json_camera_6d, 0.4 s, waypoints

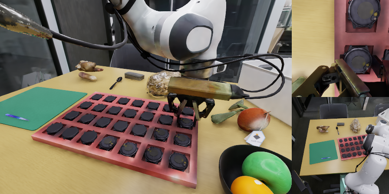R 135 82 484, -1 87 48, -95 -16 27, 46. Camera 330, -2 -88 -47
{"arm": {"position": [0.135, 0.082, 0.484], "rotation": [-0.308, 0.459, -0.833, -0.951, -0.156, 0.266], "gripper": 0.046}}

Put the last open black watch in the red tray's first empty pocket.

{"arm": {"position": [0.133, 0.079, 0.485], "rotation": [-0.308, 0.447, -0.840, -0.951, -0.133, 0.279], "gripper": 0.061}}
